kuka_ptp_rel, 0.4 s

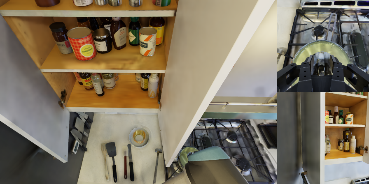R joints -257 -40 124 -191 -56 -61, 386 -449 214, 60 -11 -79, -18 -98 0, 36. Camera 143 -26 1305, 62 -10 -78, -16 -99 -1

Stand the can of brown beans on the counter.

PTP_REL {A1 -3.42, A2 -6.55, A3 5.21, A4 3.86, A5 1.56, A6 -4.30}
GRIP(36.3)
